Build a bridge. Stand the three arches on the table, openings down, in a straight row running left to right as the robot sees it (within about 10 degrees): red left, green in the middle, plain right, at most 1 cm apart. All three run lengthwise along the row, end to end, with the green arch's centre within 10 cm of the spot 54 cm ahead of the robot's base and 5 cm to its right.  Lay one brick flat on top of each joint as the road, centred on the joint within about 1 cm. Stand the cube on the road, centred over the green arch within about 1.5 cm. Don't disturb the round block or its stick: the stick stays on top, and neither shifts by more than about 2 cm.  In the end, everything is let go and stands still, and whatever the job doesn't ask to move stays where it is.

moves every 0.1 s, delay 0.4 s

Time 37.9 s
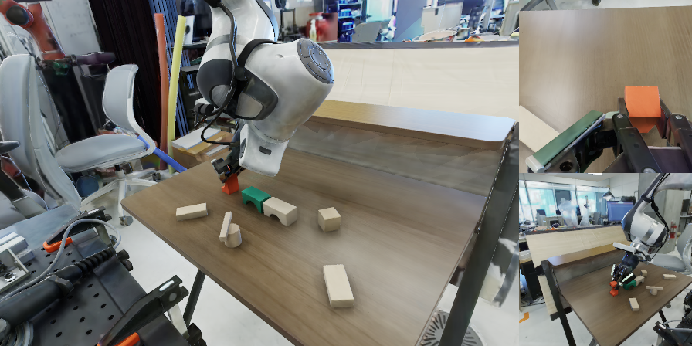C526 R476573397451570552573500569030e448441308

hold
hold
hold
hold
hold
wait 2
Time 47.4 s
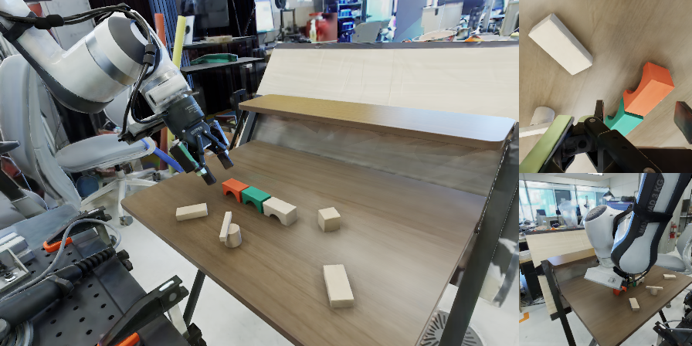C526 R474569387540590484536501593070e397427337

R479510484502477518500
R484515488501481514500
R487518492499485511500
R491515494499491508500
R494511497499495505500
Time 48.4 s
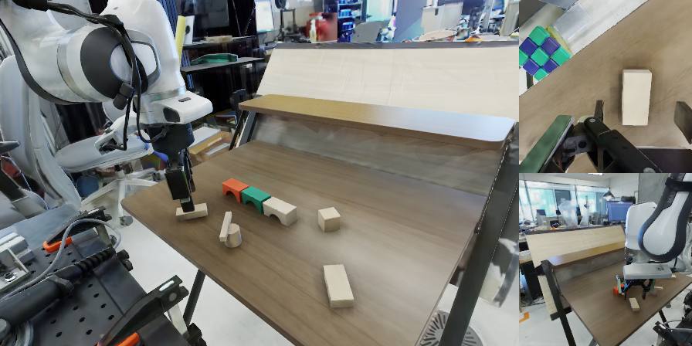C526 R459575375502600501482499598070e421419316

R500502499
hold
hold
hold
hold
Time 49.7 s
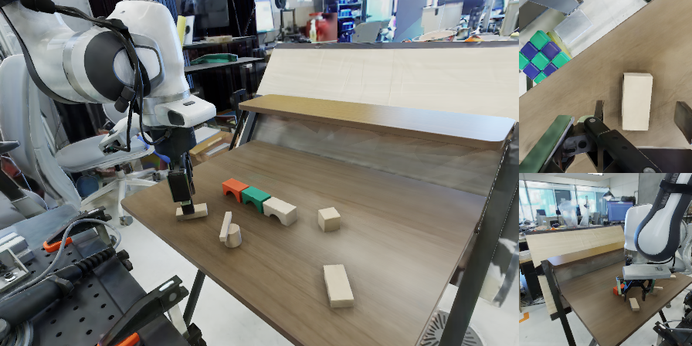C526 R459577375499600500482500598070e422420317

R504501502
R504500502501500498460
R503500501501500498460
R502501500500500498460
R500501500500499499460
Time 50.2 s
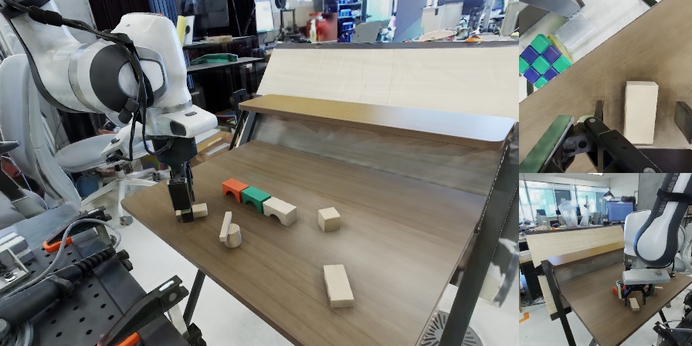C526 R458581374498600499482501598070e424423319

R498501500500499499460
R498500500500499499463
R499500499500500500473
R499500499500500500473
R499500498500500500473
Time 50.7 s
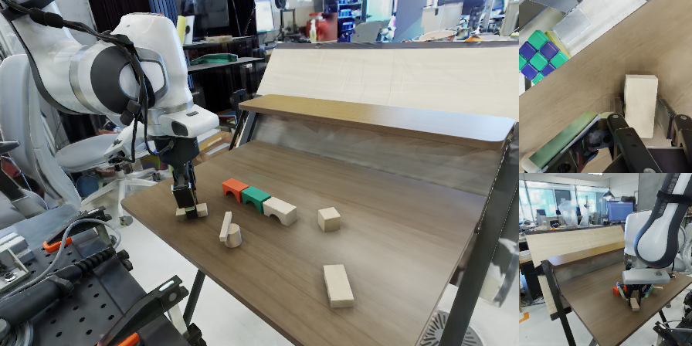C526 R460581375499600500482500598033e424423319

hold
R499500498
R499500498
R499500498
R499489498
R499478498
R506471501500508500490
R512464503499516500490
R518467504499524501490
R522472505499528502490
R524479508499529502490
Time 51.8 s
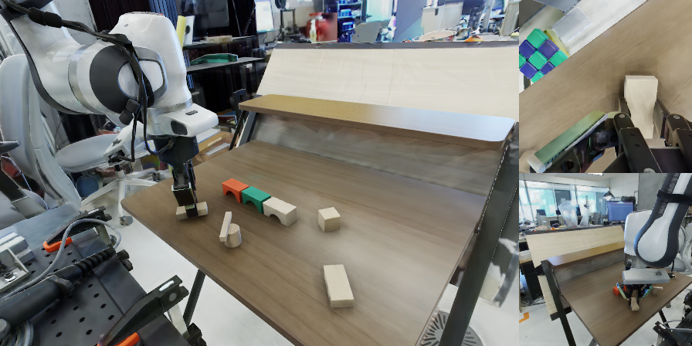C526 R460580375500600501482499598028e423422319

R523485509499530502490
R522488511499530502490
R521491512499530503490
R521493514499530503490
R523496514499530503490
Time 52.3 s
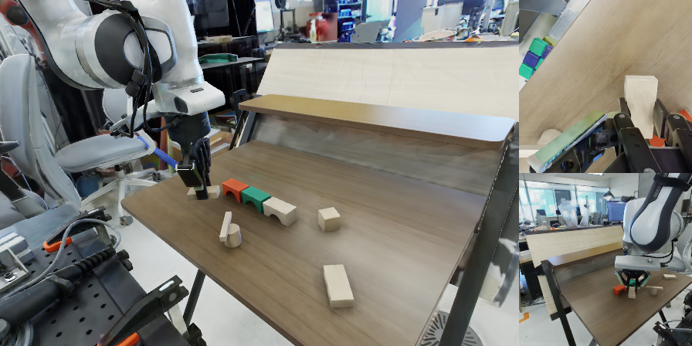C526 R468571377502600501509499600028e421419317

R524498515499530503490
R525499516499530503490
R524499516499527503490
R521500515499524503490
R516500514499518503490
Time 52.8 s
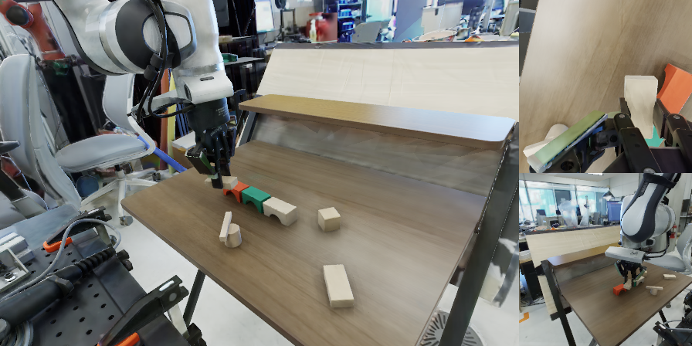C526 R477568379502600501543498590028e421420318

R511504511499514503490
R507507510500512503490
R504508508500510503490
R501509506500507503490
R499508505500505503490
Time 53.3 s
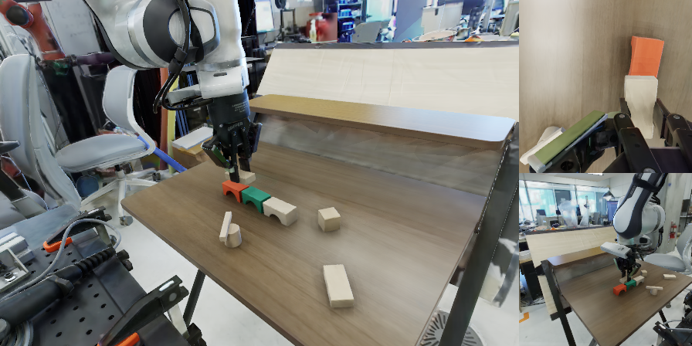C526 R486567383502600500566498575028e423424321

R497508505500504503490
R497508505500504502490
R497506506500503502490
R498503507501503502490
R500501507501503501490
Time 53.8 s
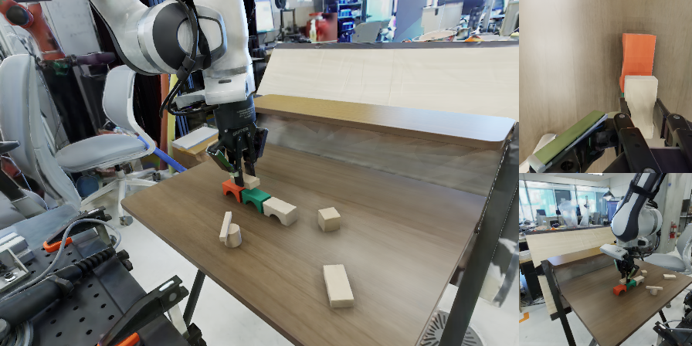C526 R487570383502600500571499570028e424426323

R500499507501503501490
R500499507501503501490
R500499507501503501490
R500500506501503501490
R500500503
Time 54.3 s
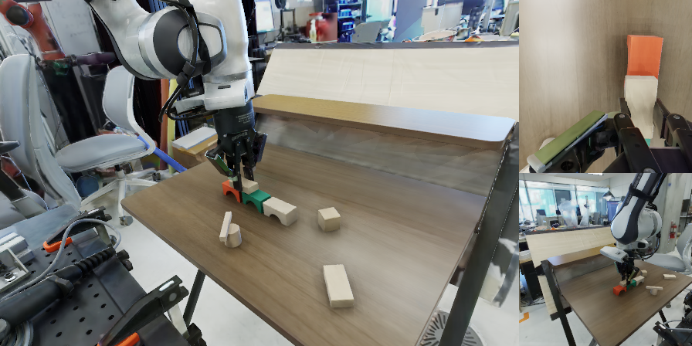C526 R487572383501600499571500570028e424427324

hold
hold
hold
hold
hold
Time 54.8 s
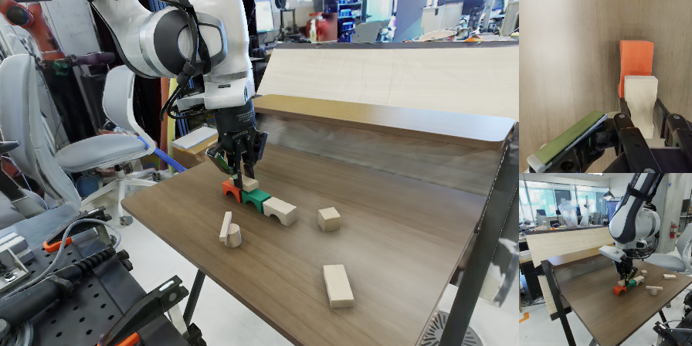C526 R487572384501600500573499568028e424428325

hold
hold
hold
R500502500
R500504501
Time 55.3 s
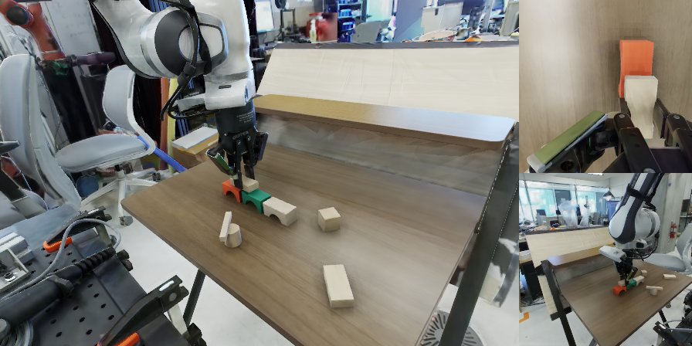C526 R487572384500600500573500568028e424428325

R500504501
R501503501
R501502501500500500540
R501500501500500500540
R501491501500500500540
R501482500500500500531
R509473483500505500522
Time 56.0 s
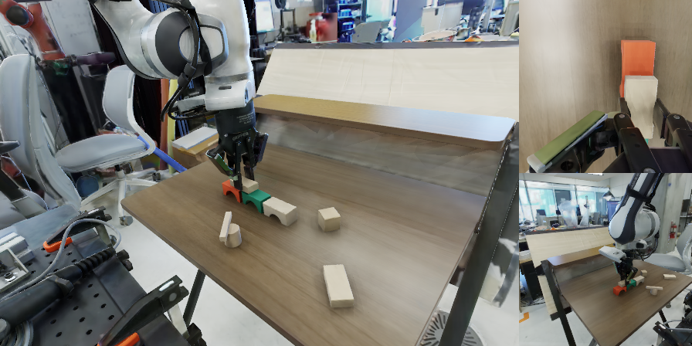C526 R487573384500600500573500568028e424428325

R516465466500510500513
R524468446500516500500
R527474432501519501500
R527483424501522501500
R527490422501525501500
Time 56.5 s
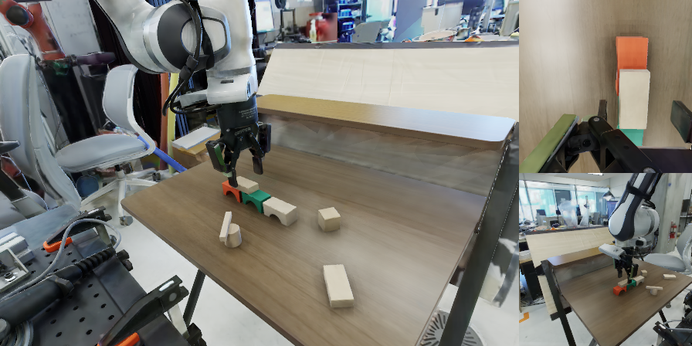C526 R489570383500600499575500566067e424427324

R527496423501526501500
R527500427501527500500
R526504430502526500500
R527508433502525500500
R525513440502522499500
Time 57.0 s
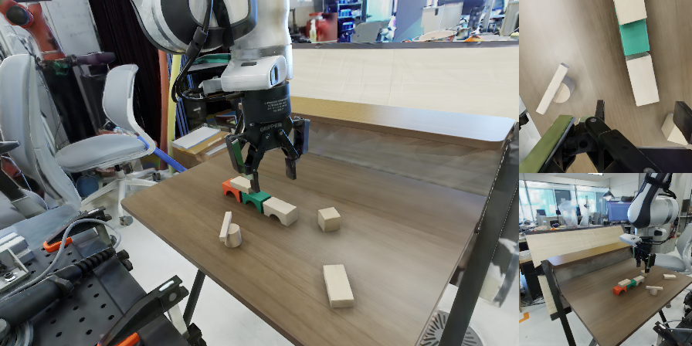C526 R503563359500600498590500544069e426421316

R525519445501519499500
R521525457500515498500
R519530466500513498500
R515531480500509498500
R512531489500507498500
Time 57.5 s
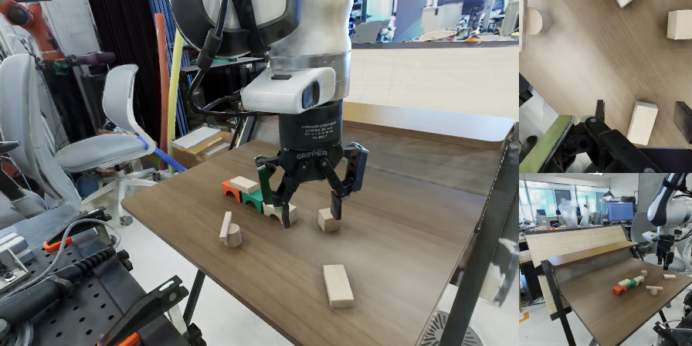C526 R515564333498600499599502512069e431422310

R509522496501504498500
R507514499501502498500
R506507500
R506503500
R505502500
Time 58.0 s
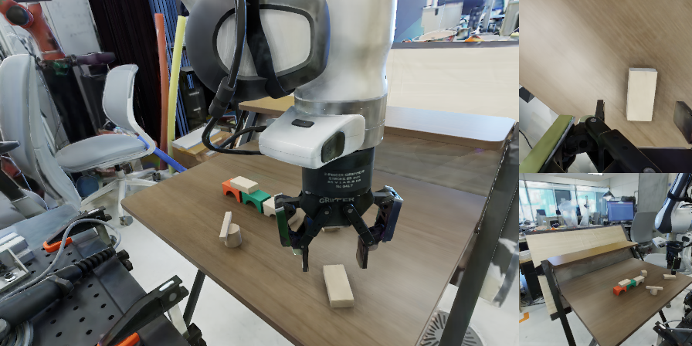C526 R519573322498600499600502498069e437427309

R505503500
R503503499
R502503499
R501502499
hold
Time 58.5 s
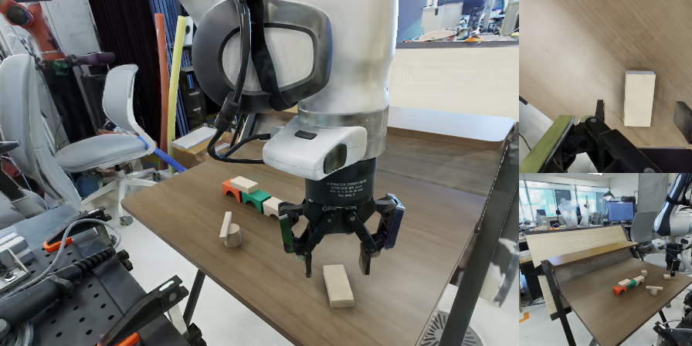C526 R520575322499600499600501497069e438429309

hold
hold
hold
hold
hold
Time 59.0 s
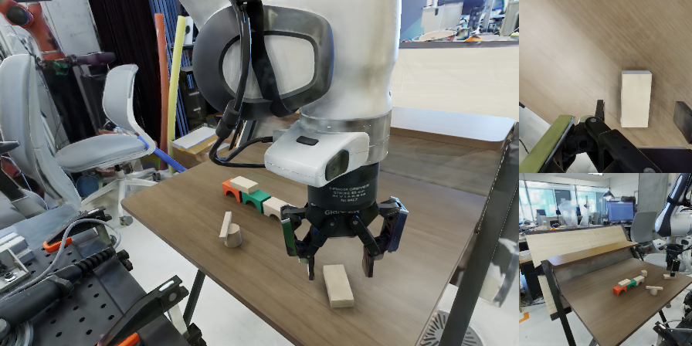C526 R521576322500600500600500496069e439429308

R501505500
R502511501
R501515500
R500517500
R500513500
R501508500
R502503501
R502500501
R501499501501500500460
R500500501501500500460
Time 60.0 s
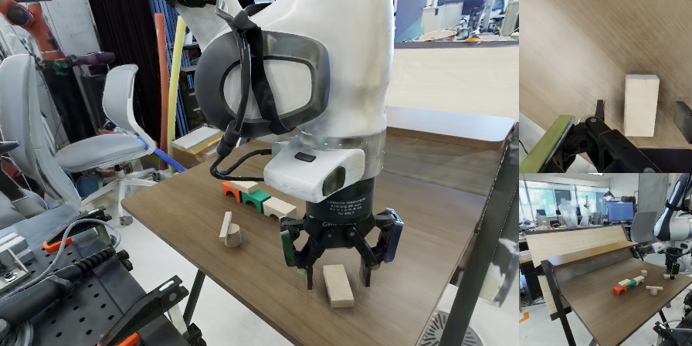C526 R520581321500600499600500497069e441432309

R499500500501499500460
R499500500500499500460
R499500500500499500460
R499500500500500500465
R499500500500500500471
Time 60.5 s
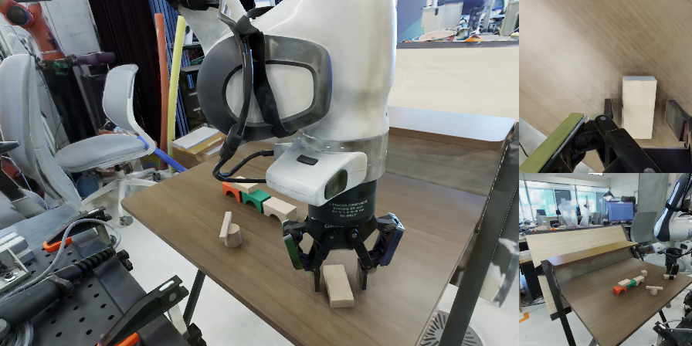C526 R521581322500600500600500496050e441432309

R499500500500500500472
R499500500500500500472
hold
hold
hold
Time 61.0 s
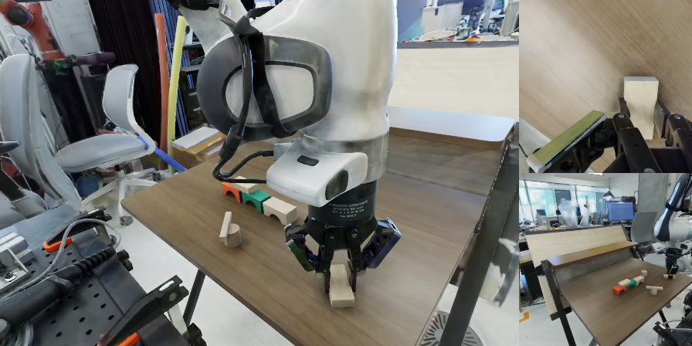C526 R521581322500600500600500497029e441432309

hold
R499490499
R499480499
R493468514500494500490
R486458529500487500490
R477461539499482501490
R472467542498479502490
R473477534497481502490
R474484531497480502490
R475488530497479502490
R479489523497482501490
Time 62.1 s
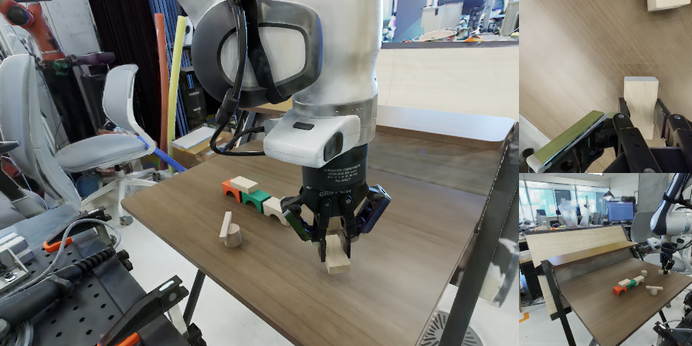C526 R520573332502600502600498508029e437428310

R479489525496481501490
R479489529496480501490
R481490524497482501490
R481490528497482501490
R482491531497481501490
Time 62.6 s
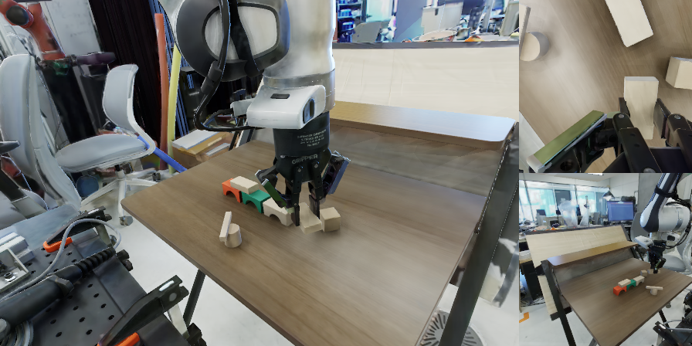C526 R513569347501600503595498532029e432425313

R485491527496483501490
R486492528496485501490
R488494525496486500490
R490496522496488500490
R493498515496491500490
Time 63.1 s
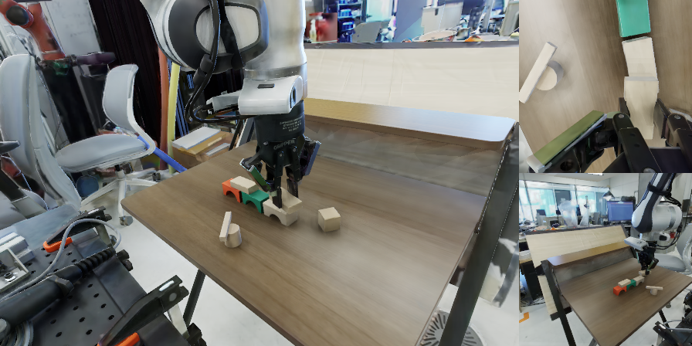C526 R506568360500600503585498552029e429425316

R495503510496493500490
R496506506496494500490
R497509504496495500490
R498509504496496500490
R501507503496497500490
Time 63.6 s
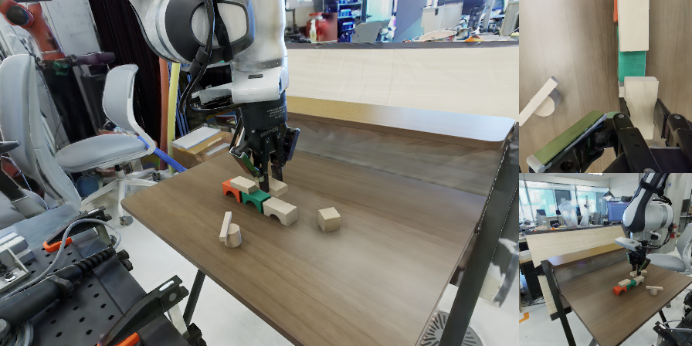C526 R500567370500600503577498564029e427425318

R502507501496497499490
R502507499497498499490
R501508498497498499490
R501508499497498499490
R502506499497498499490
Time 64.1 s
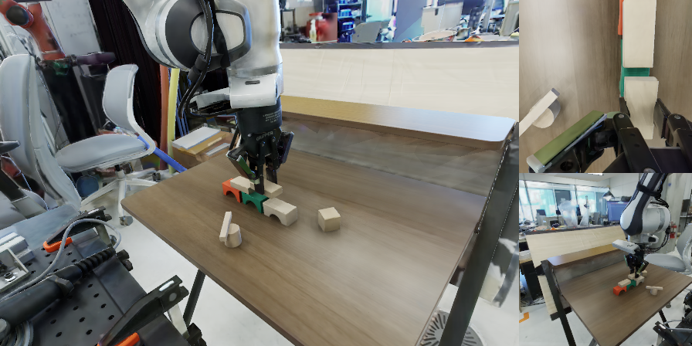C526 R498569372499600503575499567029e428426320

R503504500497498498490
R505502500498498498490
R505501500498498498490
R505501500498498498490
R504501499497499498490
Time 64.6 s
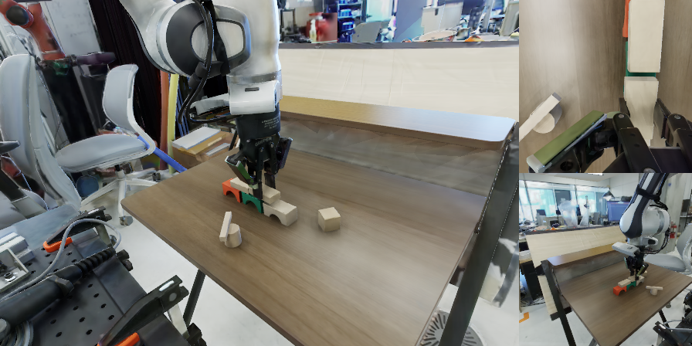C526 R497572372498600502574500567029e428427321

R504501499498499499490
R503501499
R502500499
hold
hold
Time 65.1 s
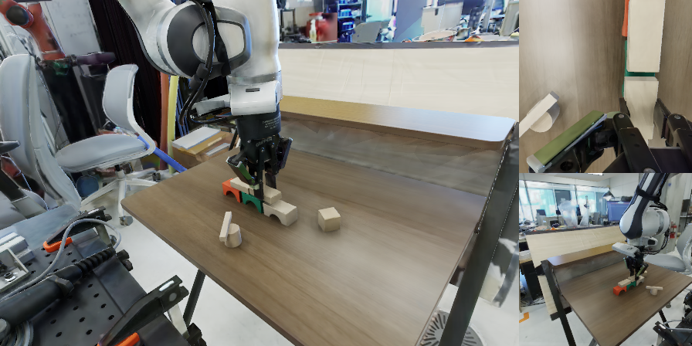C526 R498572372499600501573500568029e428428321

hold
hold
hold
hold
hold
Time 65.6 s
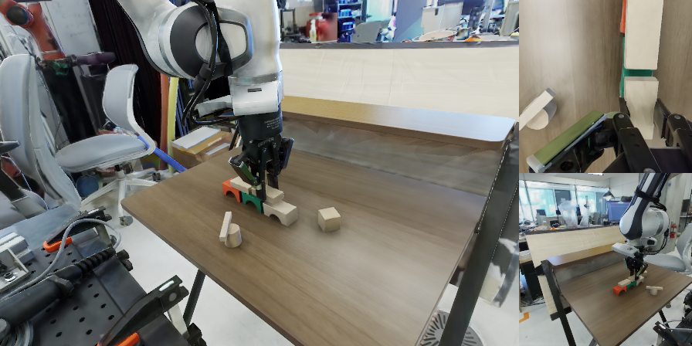C526 R499572372500600501573500569029e428428321

hold
hold
hold
hold
R500502500
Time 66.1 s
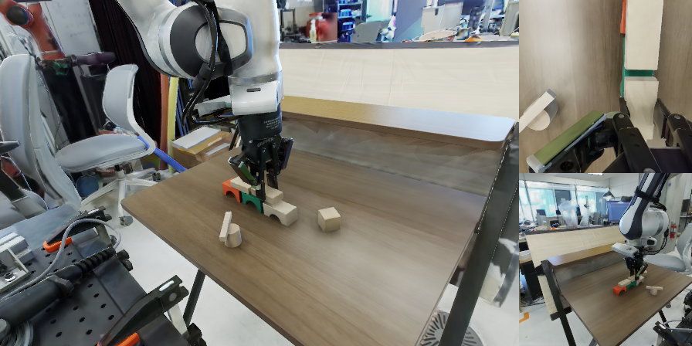C526 R498572372500600500573500568029e428428321

R501505501
R501505501
R501505501
R501503501500500500540
R501501501500500499540
R501492501500500499540
R501482501500500499530
R511468493500508500521
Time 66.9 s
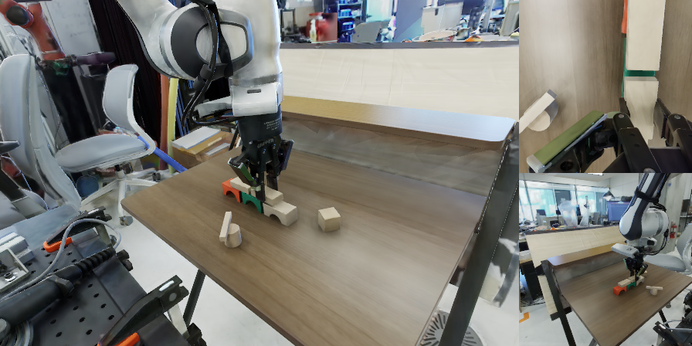C526 R498573372499600500573501568029e428428322

R521454485500515500512
R537457474500524500500
R547466467501529501500
R548486467501530501500
R546503470502529502500
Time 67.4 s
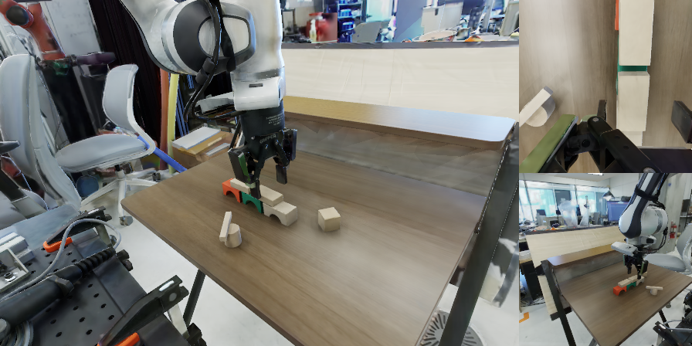C526 R501570372500600499576500565067e428428321

R537518478503525502500
R531529486503521501500
R520533495503516501500
R513532501503511501500
R508522505503507500500
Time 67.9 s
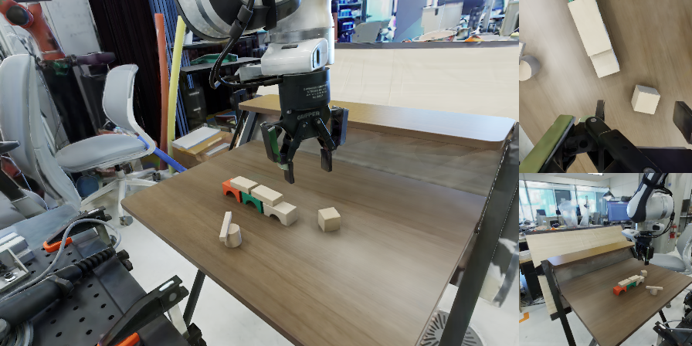C526 R518559359501600497593500536068e430427317

R506512506503505500500
R506505506504503499500
R505501506504502499500
R504501505504502500500
R503501504504502500500
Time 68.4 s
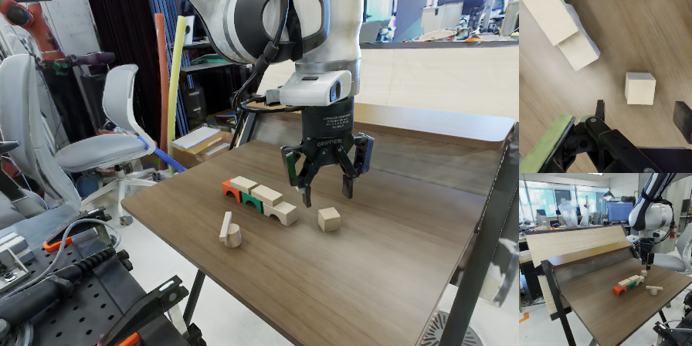C526 R524569355499600496598501521068e436434319

R502502503503501500500
R502502501
R501502501
R500502501
hold
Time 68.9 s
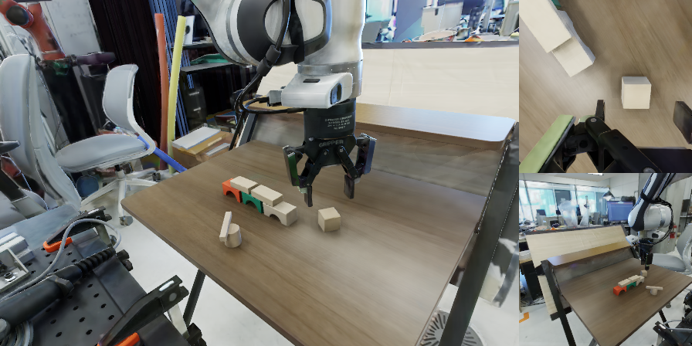C526 R525569356500600498598501519068e436435320

hold
hold
hold
hold
hold
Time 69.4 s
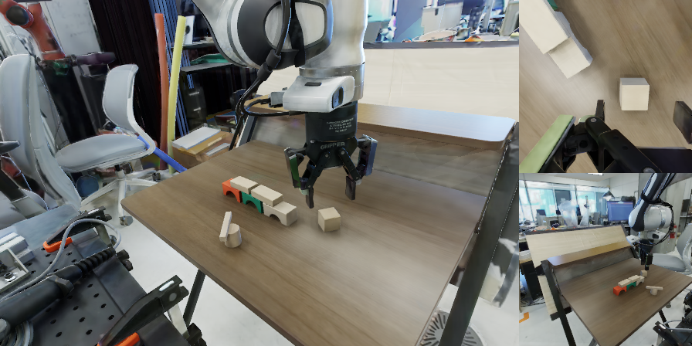C526 R525570356500600499598500519068e437436320

R502508502
R504516503
R503522502
R502526501
R500524499
R499520499
R499512499
